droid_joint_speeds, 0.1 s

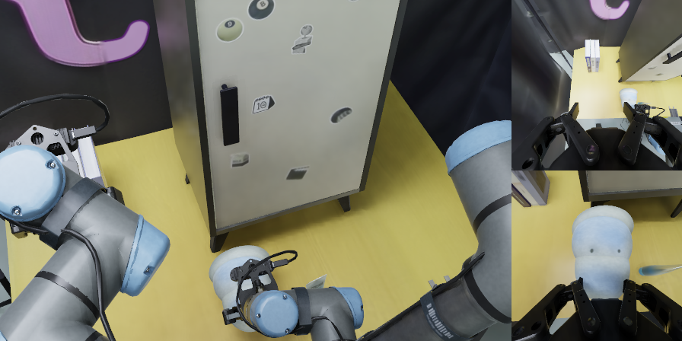R joints -12 -125 -114 -26 60 79, 372 142 118, 50 -2 -87, -4 -100 0, 65. L joints -46 -54 -111 -84 69 40, 379 412 570, 48 -3 -88, -1 -100 3, 88. Camera -190 322 1307, 60 -20 -77, -32 -95 0

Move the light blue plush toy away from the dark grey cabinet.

[-0.05, -0.09, 0.03, 0.09, 0.00, -0.05, 0.70, 0.00, 0.00, 0.00, 0.00, 0.00, 0.00, 0.00]
